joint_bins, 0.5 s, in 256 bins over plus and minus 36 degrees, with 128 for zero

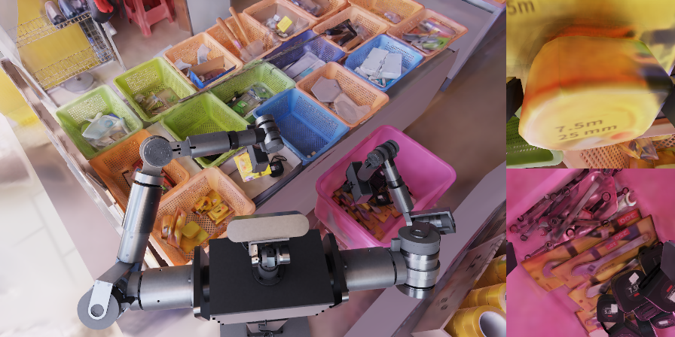R joints 137 -52 -109 -100 57 128 -61, 383 -415 -7, 2 3 -100, 100 2 2, 80. L joints -33 109 21 -66 -120 83 4, 466 4 203, 18 14 -97, -97 -16 -20, 75. Camera -150 36 1176, 51 -3 -86, -9 -100 -2

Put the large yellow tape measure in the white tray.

128 128 128 128 128 128 128 255 204 132 134 187 124 153 120 107
